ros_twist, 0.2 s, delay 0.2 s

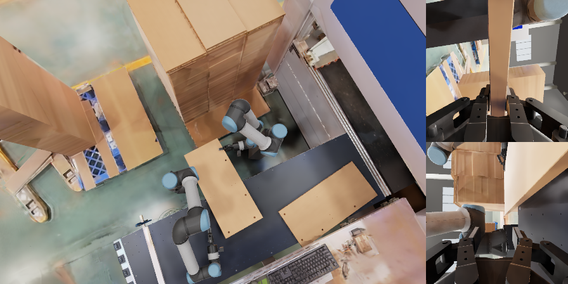R 440 -333 108, -95 26 -17, 17 -1 -99, 45. L -90 11 -41, -24 -97 -3, -16 1 99, 17. Camera 196 -194 1941, -18 8 -98, 42 91 0

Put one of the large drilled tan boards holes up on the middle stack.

right_twist: {linear: {x: 0.000, y: 0.035, z: -0.009}, angular: {x: 0.01, y: -0.07, z: 0.03}}
right_gripper: {position: 0.045}
left_twist: {linear: {x: -0.052, y: 0.008, z: -0.034}, angular: {x: 0.00, y: -0.07, z: 0.04}}
left_gripper: {position: 0.000}
